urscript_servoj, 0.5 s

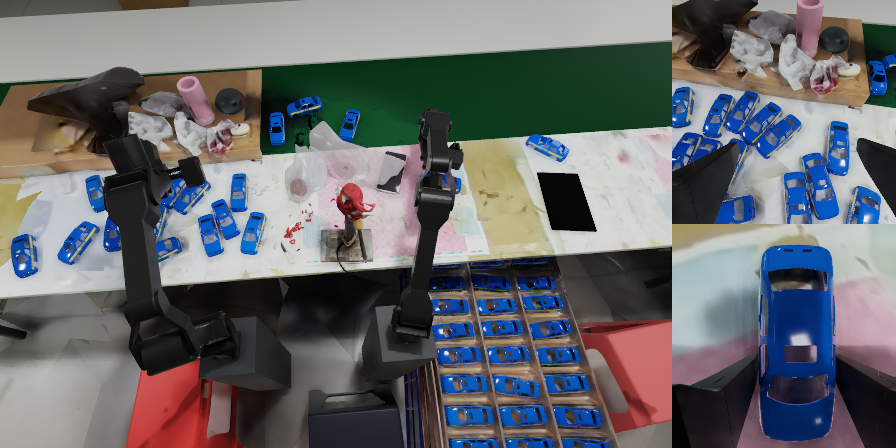R joints -14 143 126 -74 20 93, 447 -401 22, -12 -32 -94, -96 30 2, 48. L joints 15 71 75 -45 1 1, 345 316 281, 73 17 -66, 22 -97 -1, 86. Camera -165 -46 934, 47 -3 -88, -8 -100 -1
servoj([-0.2446, 2.5014, 2.1936, -1.2986, 0.3436, 1.6277]) # right
rq_move(112) # right
servoj([0.2545, 1.2456, 1.3135, -0.7900, 0.0160, 0.0241]) # left
rq_move(0) # left

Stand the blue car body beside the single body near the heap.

servoj([-0.2447, 2.5015, 2.2429, -1.3528, 0.3432, 1.6269]) # right
rq_move(141) # right
servoj([0.2929, 1.2388, 1.3034, -0.7805, 0.0189, 0.0214]) # left
